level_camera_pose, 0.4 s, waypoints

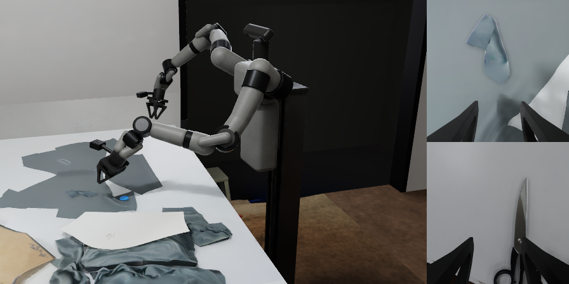R -286 709 2299, -21 93 -32, -59 14 80, 48. L -391 732 1623, -54 81 21, 42 5 91, 44. Base. Camera 806, 0 34 94, 100 0 0
R428677825479593468441514580048 L402683656446581521542505591044 B500500500

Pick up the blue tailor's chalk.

R423669810481585451439529573048 L408684654456587522553506585045
